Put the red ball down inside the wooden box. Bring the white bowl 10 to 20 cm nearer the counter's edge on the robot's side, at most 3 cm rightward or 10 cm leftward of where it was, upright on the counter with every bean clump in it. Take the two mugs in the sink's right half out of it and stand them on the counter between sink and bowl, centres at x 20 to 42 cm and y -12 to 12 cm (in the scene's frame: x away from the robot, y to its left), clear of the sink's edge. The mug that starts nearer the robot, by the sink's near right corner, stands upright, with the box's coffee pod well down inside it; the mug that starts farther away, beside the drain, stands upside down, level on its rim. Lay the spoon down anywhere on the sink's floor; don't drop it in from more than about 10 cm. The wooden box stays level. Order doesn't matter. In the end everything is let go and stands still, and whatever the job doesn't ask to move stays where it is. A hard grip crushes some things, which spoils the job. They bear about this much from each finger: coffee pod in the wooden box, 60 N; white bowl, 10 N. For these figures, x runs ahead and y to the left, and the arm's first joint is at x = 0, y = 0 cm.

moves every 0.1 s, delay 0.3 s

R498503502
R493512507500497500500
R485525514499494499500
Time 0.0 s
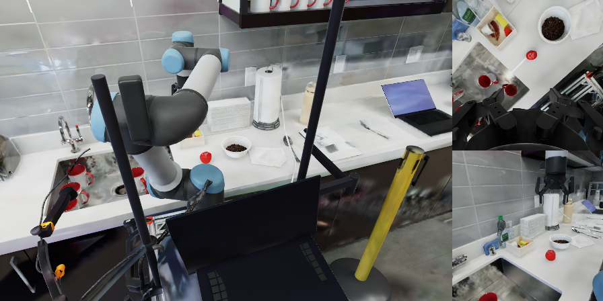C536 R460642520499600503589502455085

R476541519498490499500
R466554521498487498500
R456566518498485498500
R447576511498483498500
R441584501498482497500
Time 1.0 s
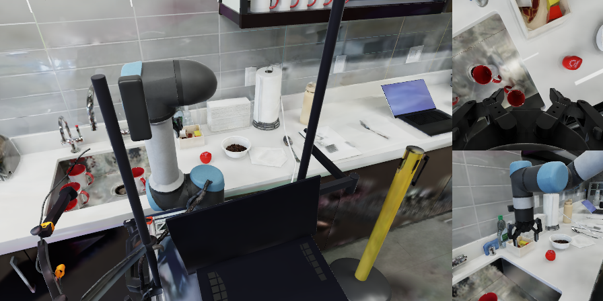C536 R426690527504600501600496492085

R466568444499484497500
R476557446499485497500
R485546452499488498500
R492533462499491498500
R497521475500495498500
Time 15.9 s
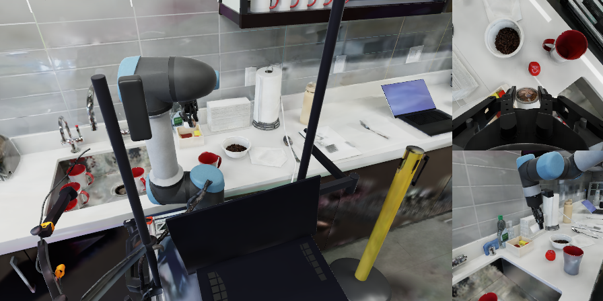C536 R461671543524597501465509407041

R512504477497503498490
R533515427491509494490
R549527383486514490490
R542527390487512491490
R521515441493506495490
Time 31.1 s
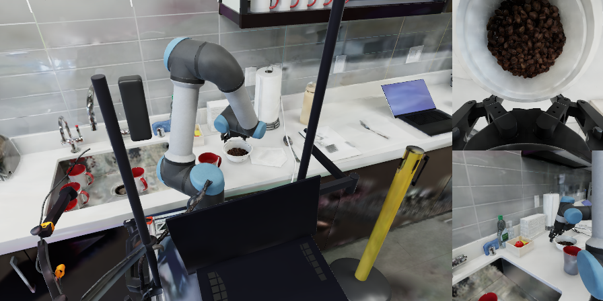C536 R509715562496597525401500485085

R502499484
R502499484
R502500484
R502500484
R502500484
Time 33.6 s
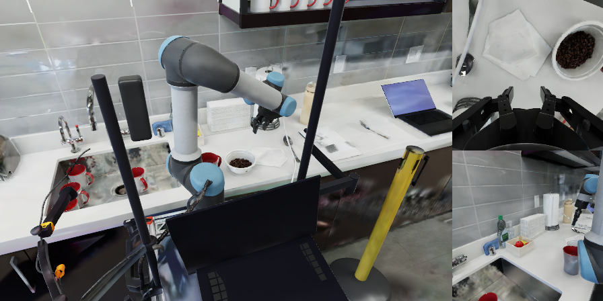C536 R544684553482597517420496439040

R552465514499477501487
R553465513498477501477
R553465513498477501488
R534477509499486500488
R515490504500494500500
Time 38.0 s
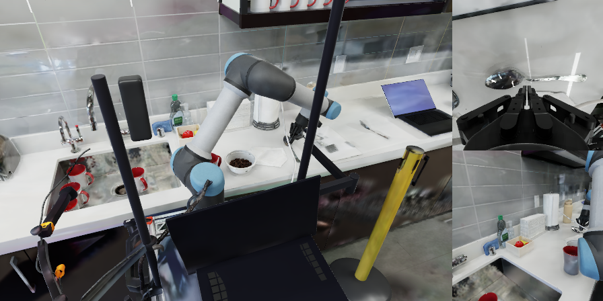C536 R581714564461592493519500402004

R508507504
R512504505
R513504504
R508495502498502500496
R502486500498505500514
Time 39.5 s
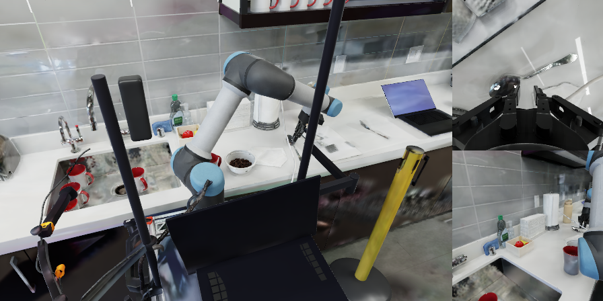C536 R588708565469595496475487404027

R505490499494520495514
R505490499494520494508
R505490498494520494514
R505490499494520494507
R504490499494520494514
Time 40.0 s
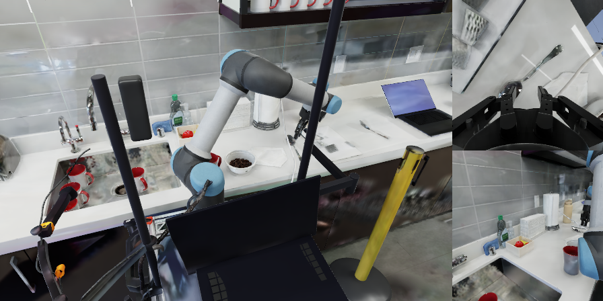C536 R590703564476597496445483418049

R504490500494520494507
R504489500494520494514
R505489500494519494507
R502492500497512496507
R501496501499505498500
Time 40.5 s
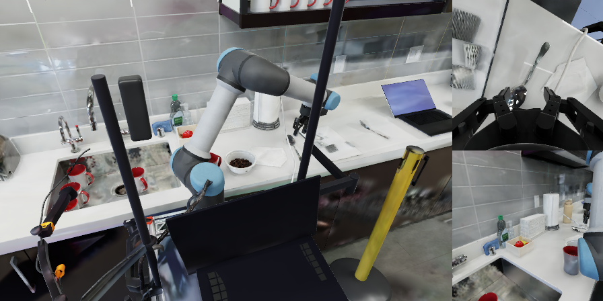C536 R593699563483598493420483442063

R499499502
hold
hold
hold
R499505500500507501495
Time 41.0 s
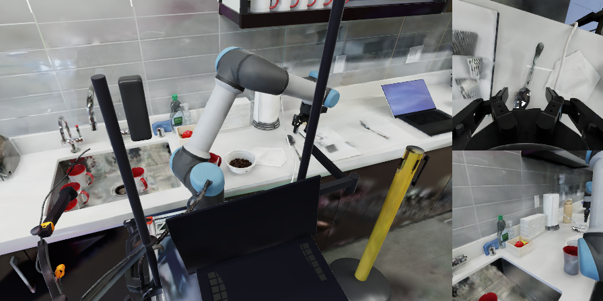C536 R593697563486599492414484452070

R497510498499514502495
R496514497499520503491
R496515496499520504500
R497516496499517503487
R497516496499514503492
R497517497499508501479
R497517497500504501487
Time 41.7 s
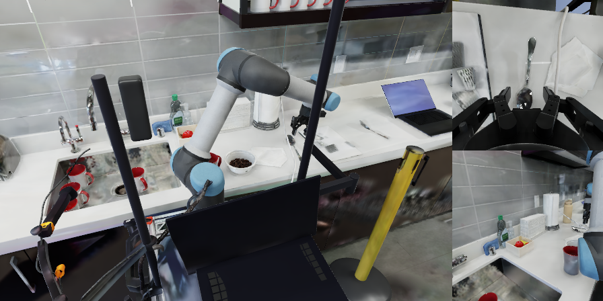C536 R592702563481598495405480475060

R496518498500500501479
R496517498500500501491
R496518498500500501491
R496517498
R496518498
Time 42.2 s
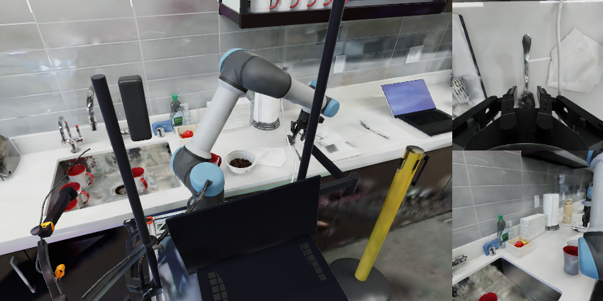C536 R591708562480598496404479481031

R496517498
R496518498
R495517499
R496514499499500500488
R496511499499500500488
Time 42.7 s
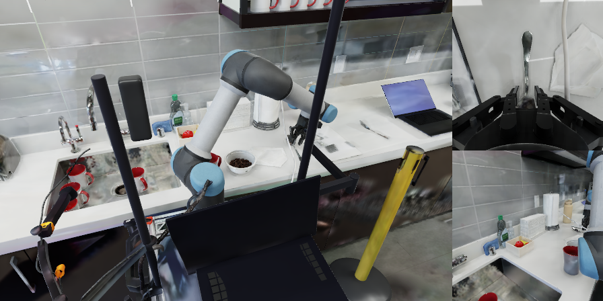C536 R590714562480598497404479481030

R498507499499500500489
R498505499
R498504499
R498503500
R498503499
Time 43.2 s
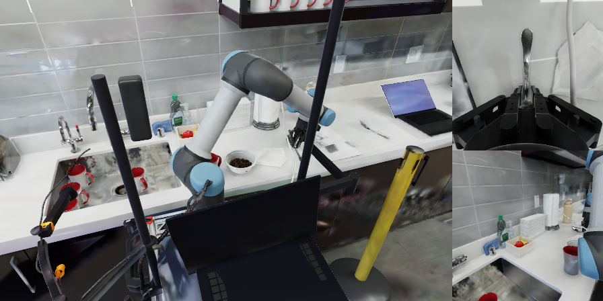C536 R589717561480598496404480481018

R499502499
R500501499500500501482
R500500500500500501482
R500500500500500500484
R501500500500500500492
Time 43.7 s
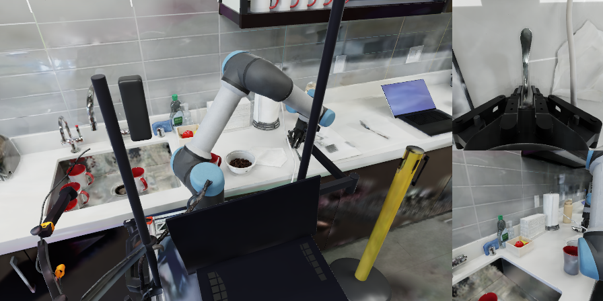C536 R588718561479598496404479481017

R503487501500500500492
R506473501500500500492
R510453502
R513442502
R508435501501498499492
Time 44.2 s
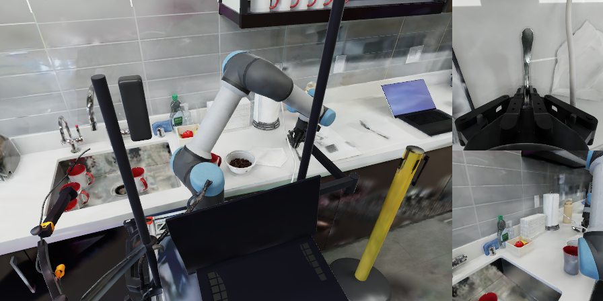C536 R589715562479598495404478481008

R502436498501495499492
R481445492501488497492
R464454488502482496492
R451461486502478495492
R451461486502478495492
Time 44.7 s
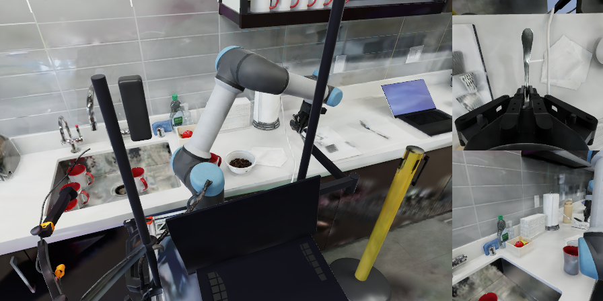C536 R590690561480598495405479476008

R450461486501478495492
R450462485502478495492
R449462485502478495492
R450463485502478495492
R468475491501486496492
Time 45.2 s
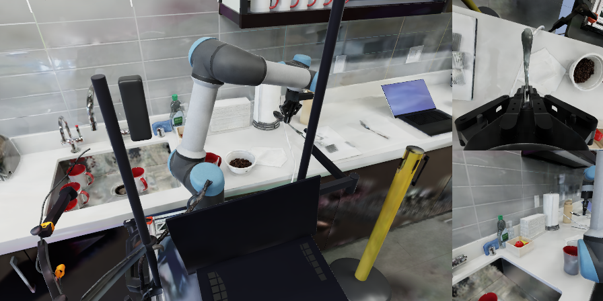C536 R568673554490599492418487444008

R486489496500494498492
hold
hold
hold
hold
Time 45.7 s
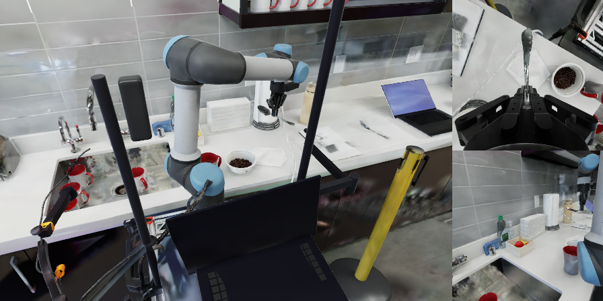C536 R555664551496600492429491430008

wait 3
R496500502
R486503508500499500492
R470509517500498500492
R453515526501496499492
R436521531501495499492
R420526533501494499492
R405529532501494499492
R391532527501493499492
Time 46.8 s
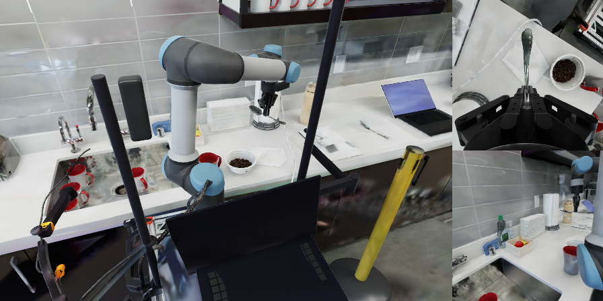C536 R540668559498600492432493427008

R381534518501493499492
R372537507501492499492
R367538494501492499492
R365538480501491499492
R367537465501491500492
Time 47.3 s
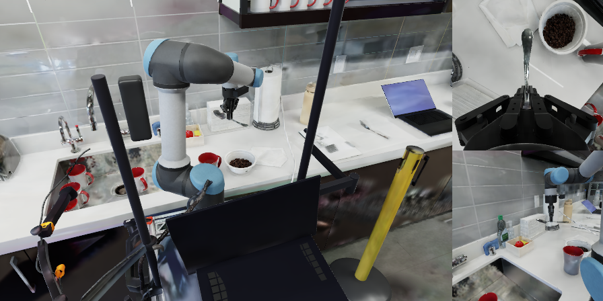C536 R491681569500600494441496420008

R372536451502491500492
R381535439502492501492
R392533429501492500492
R406531424501492501492
R419528421501493500492
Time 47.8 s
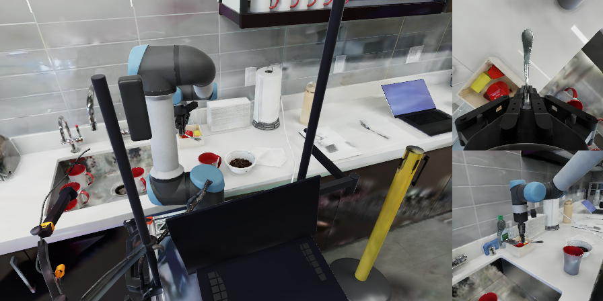C536 R432697553502600498453499412008

R433525422501494501492
R446522425500494500492
R460519433500495501492
R471516444500496501492
R480512458500497501492
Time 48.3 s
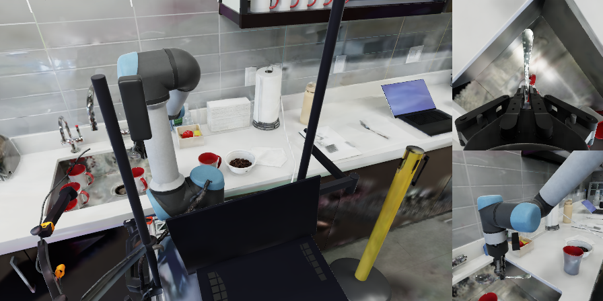C536 R396708519501600500463500407008

R489507474
R496504488
R500503497
R500502499
hold
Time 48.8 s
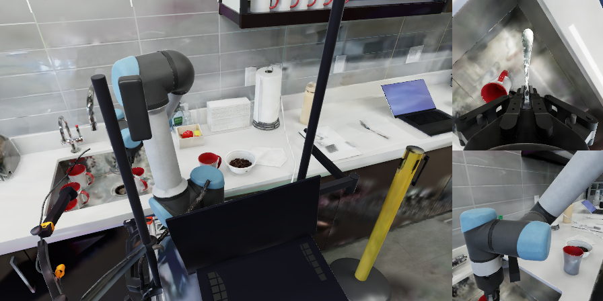C536 R387713501500600500467500405008

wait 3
R500507501
R497523504
R495546507
R494566507
R497578503
R501581499
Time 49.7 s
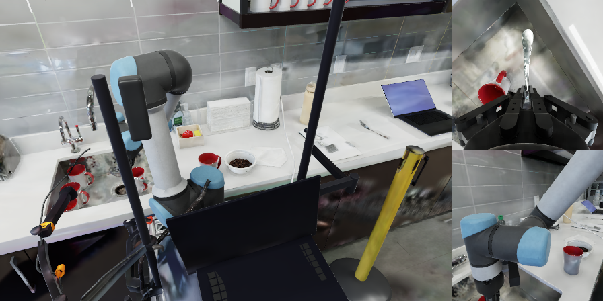C536 R386720503500600500467500406008

R505575494
R507561492
R506540493
R504519496
R502505499
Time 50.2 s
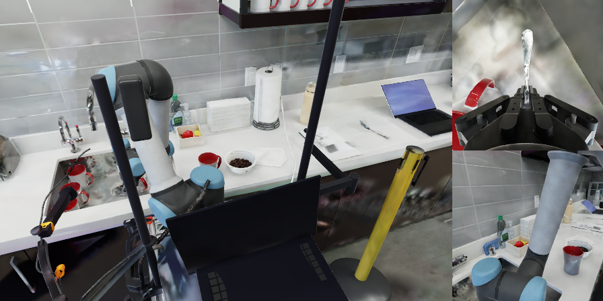C536 R386753502500600500467500406008

hold
hold
hold
R500500500500500500520
R500500500500500500520
R500500500500500500520
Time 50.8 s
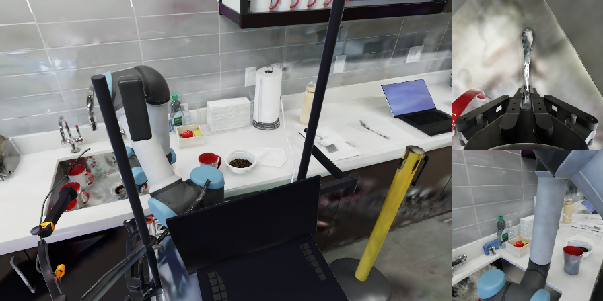C536 R387758501500600500467500406008

R500500500500500500510
R500487502500501500500
R500475504499502500500
R500459515498508501506
R501453524497513501506
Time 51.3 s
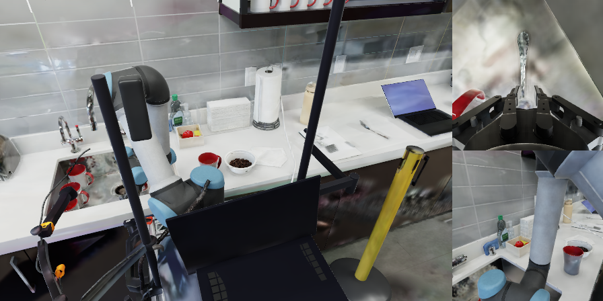C536 R387757501500600500467500406028

R500448534497518502511
R500448536496519502506
R500448537496520503511
R500447537496520503506
R500466524498513502506
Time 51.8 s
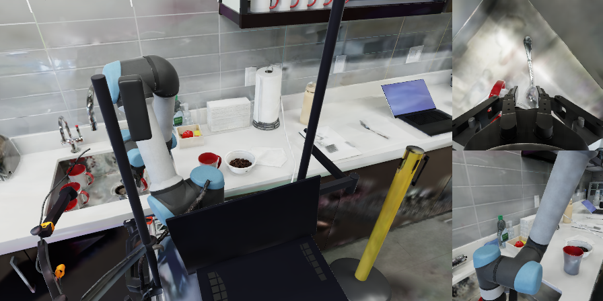C536 R388735513497600494446494416039

R499484512500506501500
R499498502
R499498502
hold
R499499501
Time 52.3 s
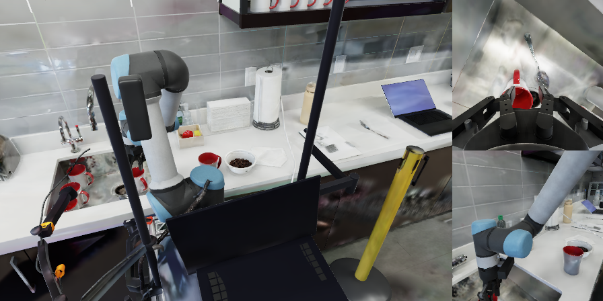C536 R388725520494600492435490425045

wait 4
R500506521
R502522560
R505530576
R505522550
R504508515
R502502500
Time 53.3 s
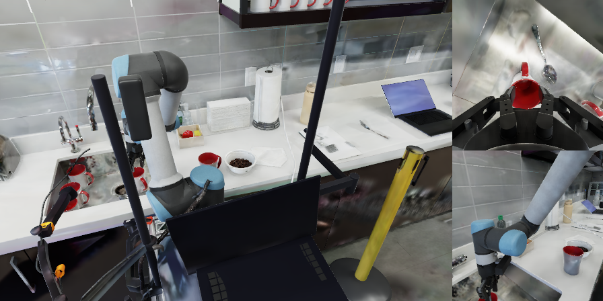C536 R388730537494600493435491425045

R501502500
R501502499
R501502499
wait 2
R501506501500500501493
R502510501500500501493
R502514501500500501490
R501514499
R500515498499500500493
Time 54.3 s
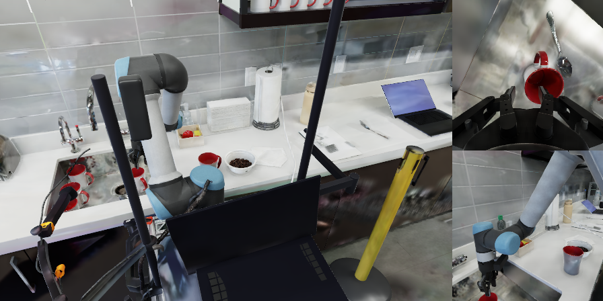C536 R389734541493600493435490425039

R499515498
R499515498499500500493
R498514499
R498508499500500500489
R499504498500500500492
